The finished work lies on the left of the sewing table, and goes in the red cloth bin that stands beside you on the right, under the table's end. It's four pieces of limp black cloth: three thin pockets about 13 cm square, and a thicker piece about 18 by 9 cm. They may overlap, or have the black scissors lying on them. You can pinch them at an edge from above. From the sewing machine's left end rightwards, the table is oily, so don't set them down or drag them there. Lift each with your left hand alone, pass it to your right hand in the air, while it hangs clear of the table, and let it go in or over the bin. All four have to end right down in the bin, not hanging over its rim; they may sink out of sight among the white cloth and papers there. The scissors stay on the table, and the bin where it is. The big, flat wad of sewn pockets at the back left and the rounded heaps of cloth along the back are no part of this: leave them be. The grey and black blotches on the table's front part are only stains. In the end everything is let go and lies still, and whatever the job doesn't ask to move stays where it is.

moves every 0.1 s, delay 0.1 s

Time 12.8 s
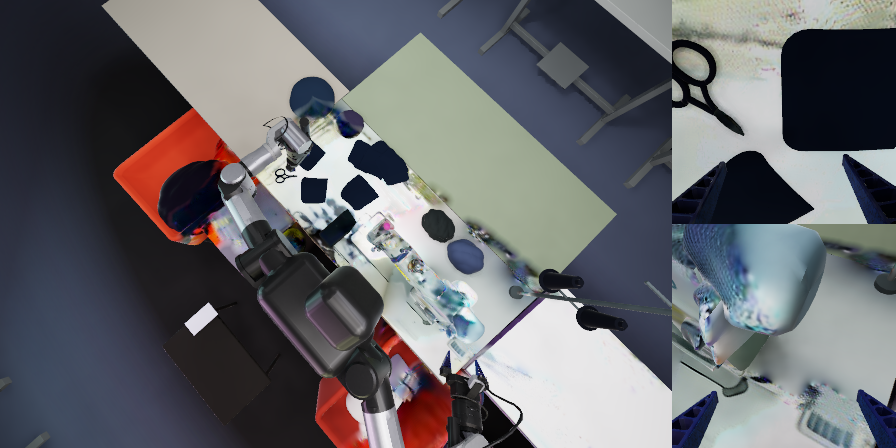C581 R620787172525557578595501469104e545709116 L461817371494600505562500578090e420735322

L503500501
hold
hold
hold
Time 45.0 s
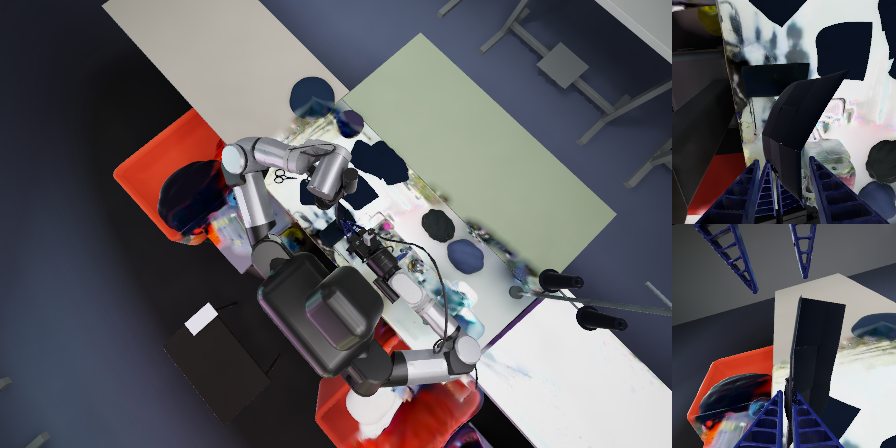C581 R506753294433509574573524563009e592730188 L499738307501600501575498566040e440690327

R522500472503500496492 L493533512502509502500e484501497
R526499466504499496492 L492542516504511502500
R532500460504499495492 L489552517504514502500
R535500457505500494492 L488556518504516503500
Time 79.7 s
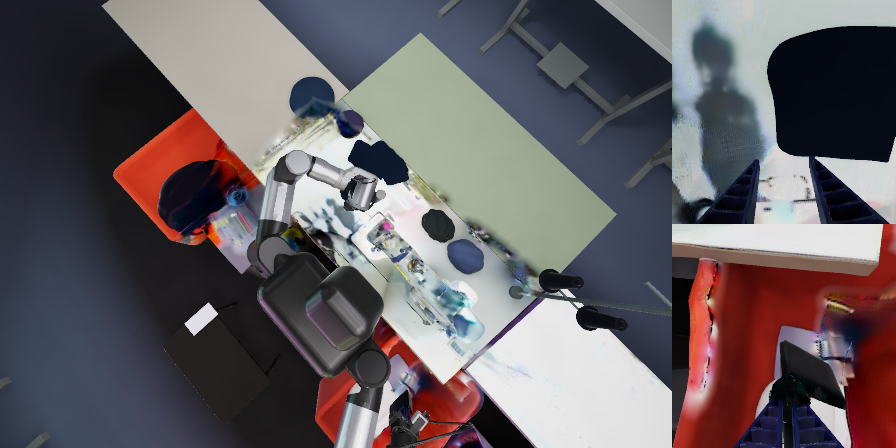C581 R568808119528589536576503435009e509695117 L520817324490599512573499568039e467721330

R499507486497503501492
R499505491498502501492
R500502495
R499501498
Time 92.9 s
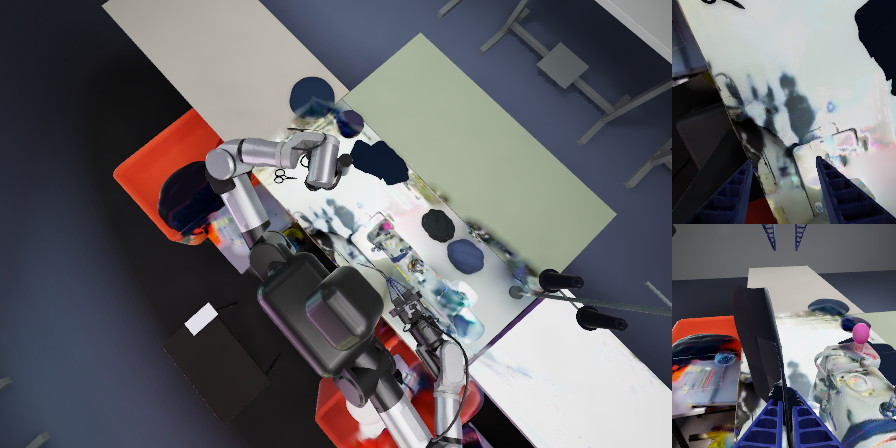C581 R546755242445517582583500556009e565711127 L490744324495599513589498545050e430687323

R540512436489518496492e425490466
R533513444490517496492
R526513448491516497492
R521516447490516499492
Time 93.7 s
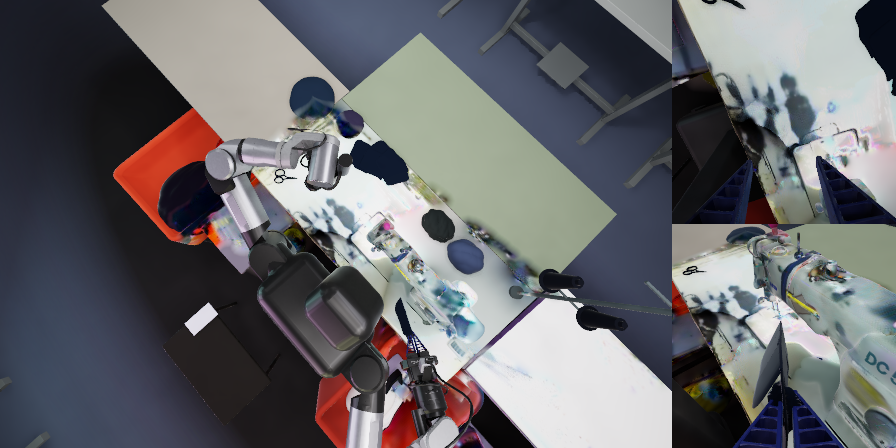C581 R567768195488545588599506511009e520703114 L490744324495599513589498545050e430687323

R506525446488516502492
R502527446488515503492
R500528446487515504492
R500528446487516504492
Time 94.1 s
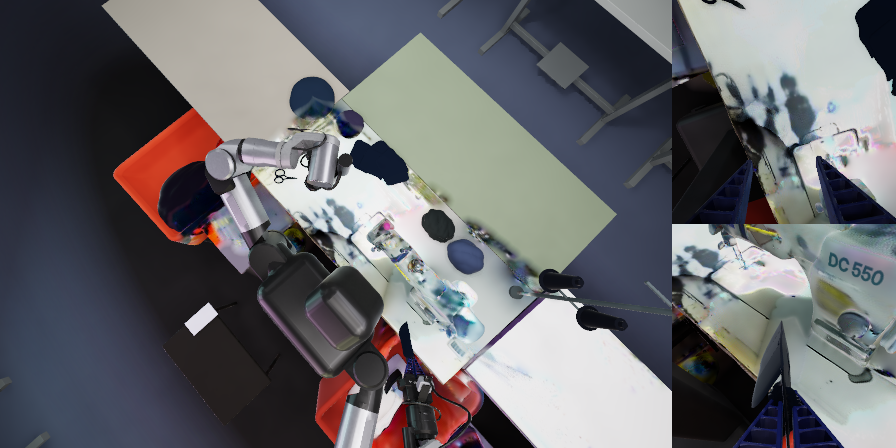C581 R569779173505560580599509487009e510698116 L490744324495599513589498545050e430687323

R499528446488516503492
R498528446488515503492
R498528447487515504492
R498528447487515504492
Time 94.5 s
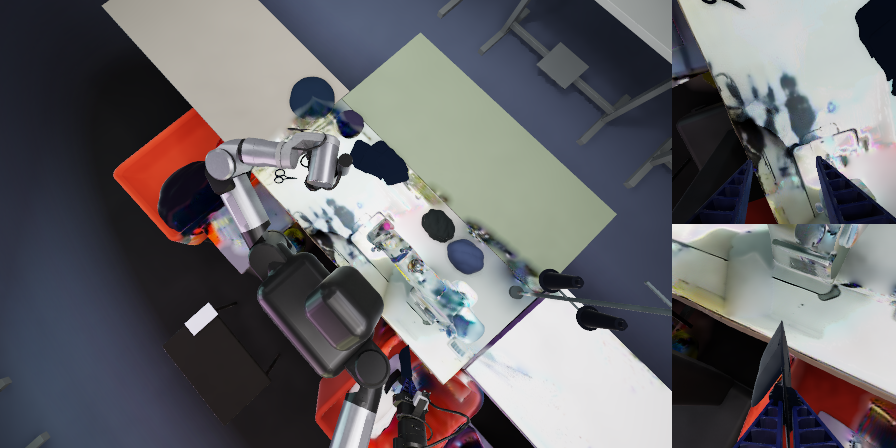C581 R569791151518574565593509464009e506695118 L490744324495599513589498545050e430687323

R497528446488515504492
R497526451489514504492
R498523455490513503492
R498519463491510503492
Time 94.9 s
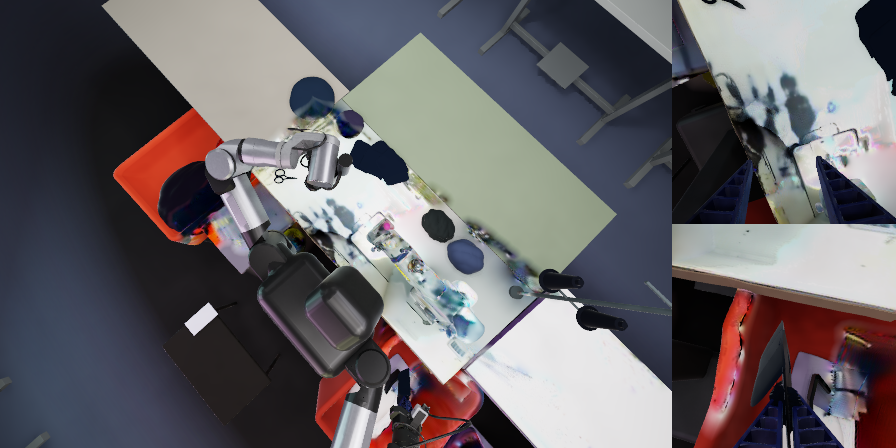C581 R569802129526585546582505444009e506695118 L490744324495599513589498545050e430687323

R498517469493508502492
R499513476495507502492
R498510480495506502492
R499506487496503501492
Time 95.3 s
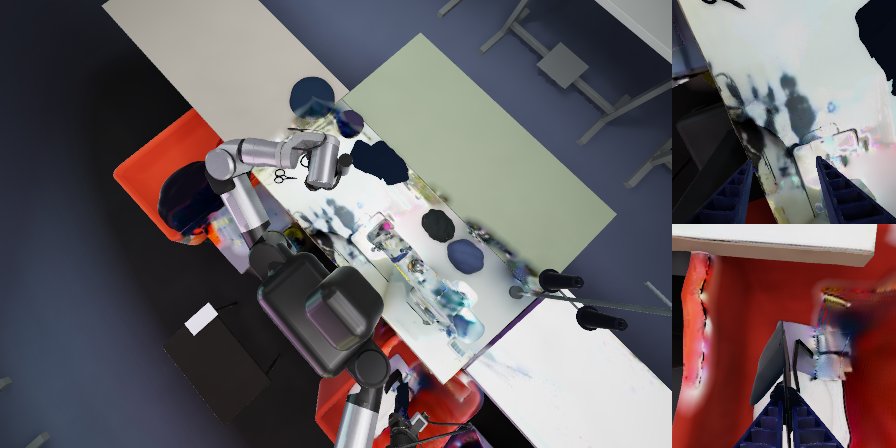C581 R568809117528590534575502434009e509695117 L490744324495599513589498545050e430687323

R498505491498502501492
R499502494
R500501497
hold
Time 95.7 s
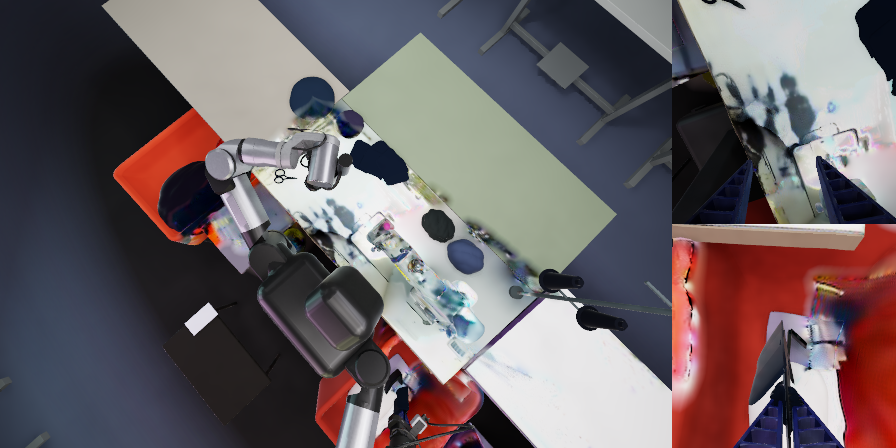C581 R568810114528591531573501432009e510696117 L490744324495599513589498545050e430687323

hold
R499500500500500500540
R500500500500500500540
R500500500500500500540
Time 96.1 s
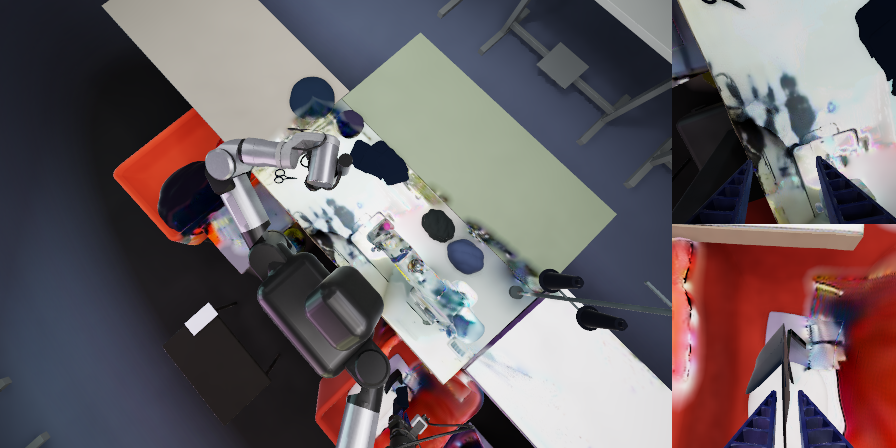C581 R568810114528591531573501432027e510696117 L490744324495599513589498545050e430687323

R500500500500500500540
R500500500500500500537
R500500500500500500521
R500500500500500500507
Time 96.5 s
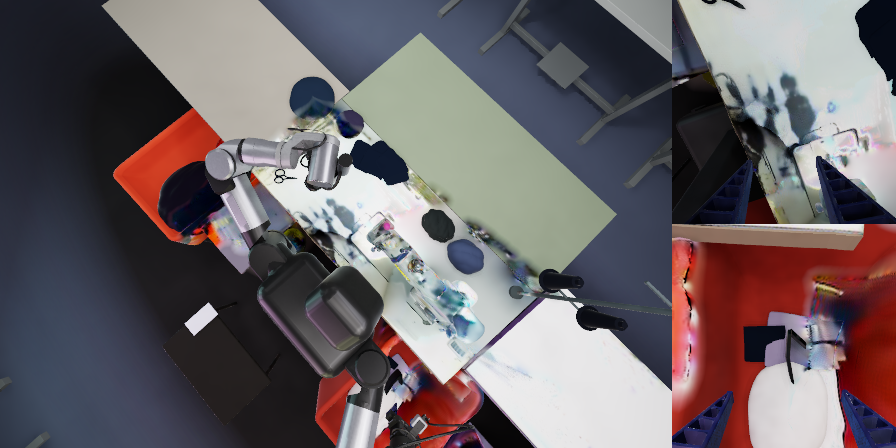C581 R568810114528591531573501432083e510696117 L490744324495599513589498545050e430687323

hold
hold
hold
R500492500
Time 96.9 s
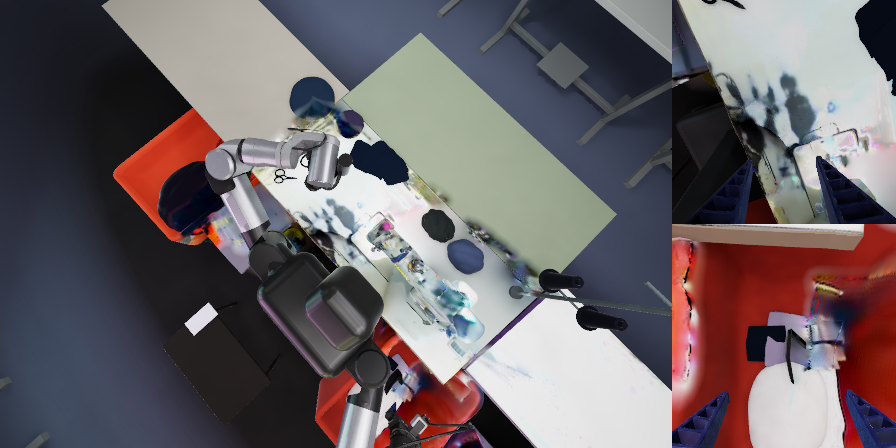C581 R568810114528591531573501432087e510695117 L490744324495599513589498545050e430687323

R500484500
R500473500
R500467500
R501470500
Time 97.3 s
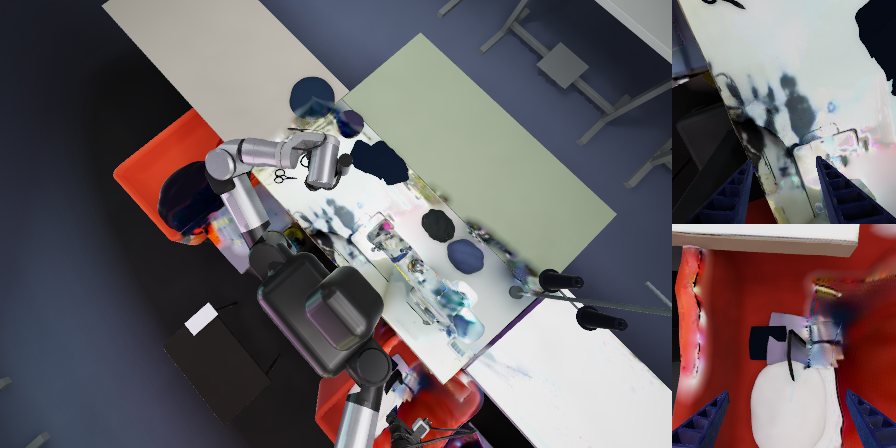C581 R568803114528591531573501432087e508691119 L490744324495599513589498545050e430687323

R501476500
R500484501
R500489500
R501494501
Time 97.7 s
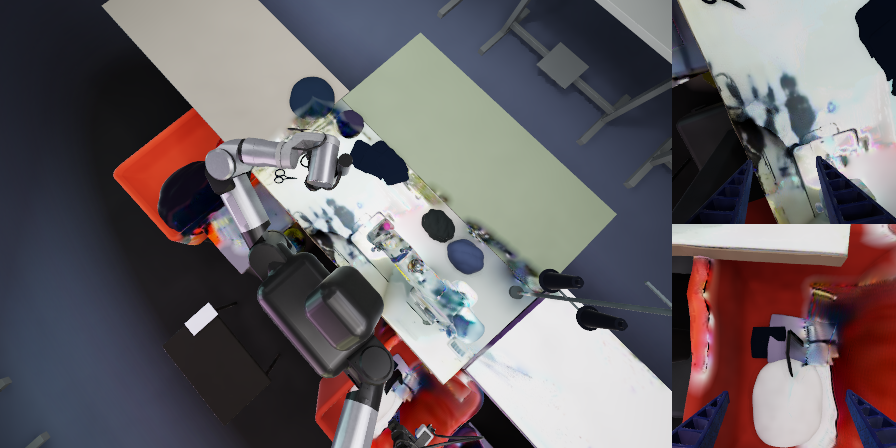C581 R568794114528591531573501432087e506685121 L490744324495599513589498545050e430687323

R501498500
hold
hold
hold
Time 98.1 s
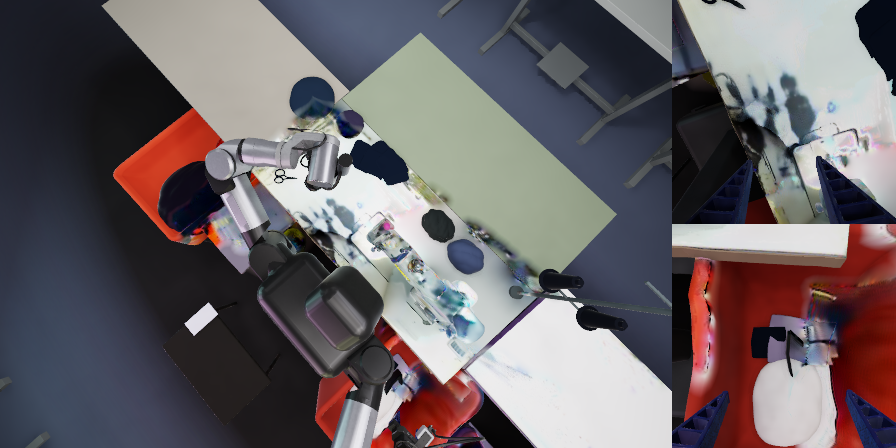C581 R568793114528591531573501432087e506685122 L490744324495599513589498545050e430687323

hold
hold
hold
hold
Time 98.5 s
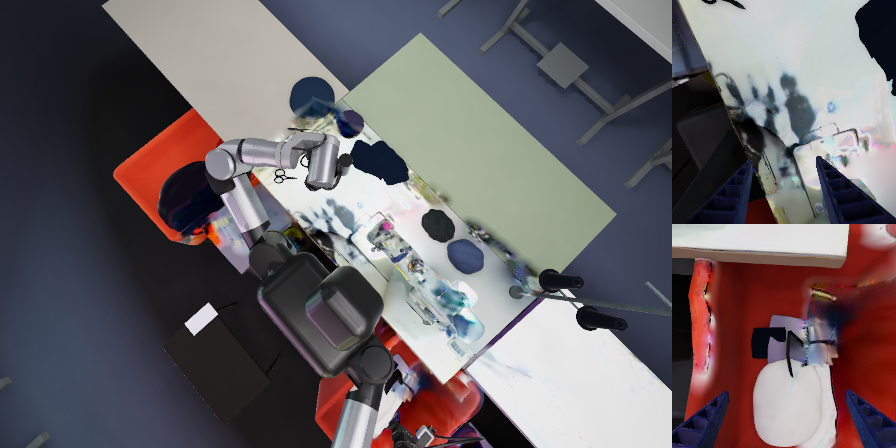C581 R568793114528591531573501432087e506685122 L490744324495599513589498545050e430687323

hold
hold
hold
hold
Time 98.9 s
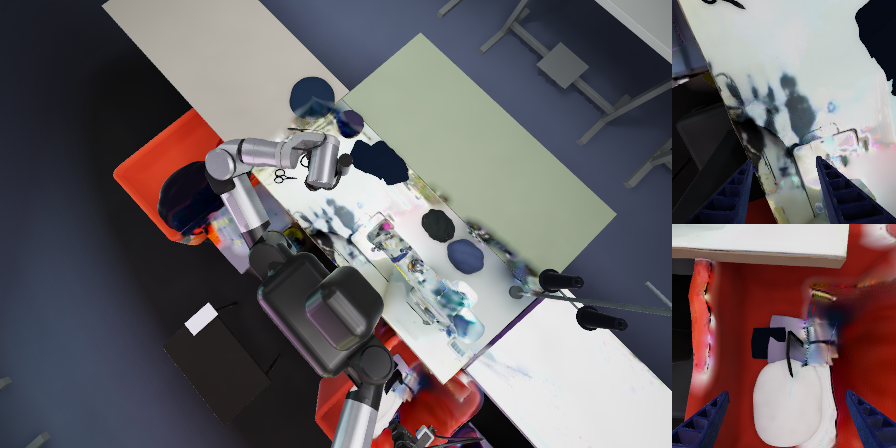C581 R568793114528591531573501432087e506685122 L490744324495599513589498545050e430687323

hold
hold
hold
hold
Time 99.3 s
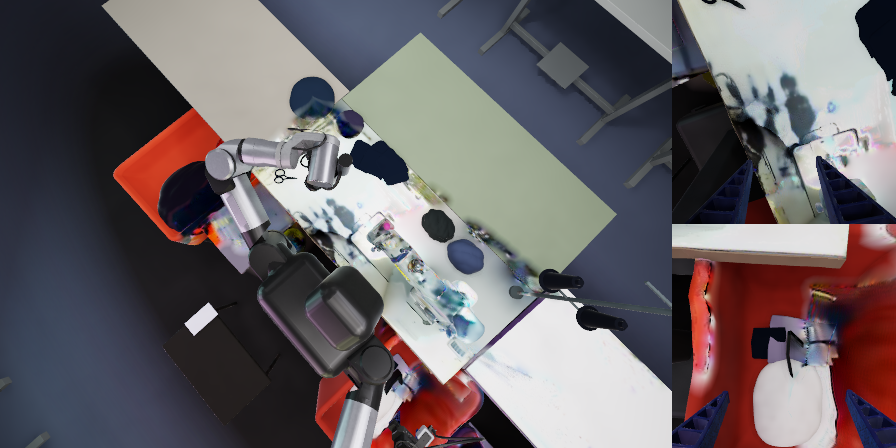C581 R568793114528591531573501432087e506685122 L490744324495599513589498545050e430687323

done
